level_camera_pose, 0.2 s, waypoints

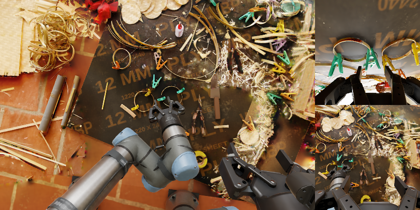R 169 341 -84, 6 88 48, 99 -1 -12, 88. L -21 694 23, -23 73 64, -96 -9 -26, 50. Camera 763, -6 100 1, 100 6 0
R542585229506588548599499488088 L495674256477573564404491474050

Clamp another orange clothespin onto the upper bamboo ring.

L496669264472583549404477484050
